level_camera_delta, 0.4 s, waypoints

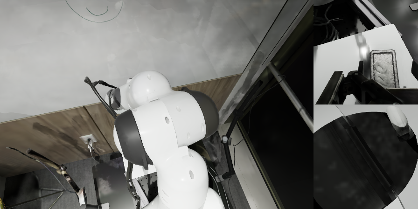R -99 932 278, -3 73 -69, -100 0 4, 76. Camera 1047, 0 87 50, 100 0 0

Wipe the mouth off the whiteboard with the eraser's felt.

R499547476501499500501
